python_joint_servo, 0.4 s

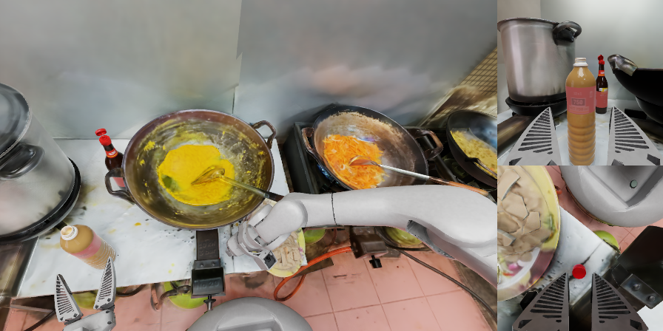R joints 40 -12 -123 -86 -42 33 37, 467 49 50, 17 13 -98, -59 81 1, 41. L joints 93 0 -20 -107 -14 -22 -6, 414 454 162, 96 27 -5, 27 -96 0, 105. Camera 239 154 885, 55 -20 -81, -14 -98 14
right.servo_j([0.704, -0.216, -2.144, -1.507, -0.741, 0.574, 0.647])
right.gripper.move(0.041)
left.servo_j([1.630, -0.009, -0.352, -1.861, -0.250, -0.377, -0.108])
left.gripper.move(0.105)

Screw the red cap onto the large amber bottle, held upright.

right.servo_j([0.678, -0.195, -2.155, -1.457, -0.769, 0.582, 0.617])
right.gripper.move(0.042)
left.servo_j([1.571, 0.017, -0.358, -1.832, -0.252, -0.341, -0.103])
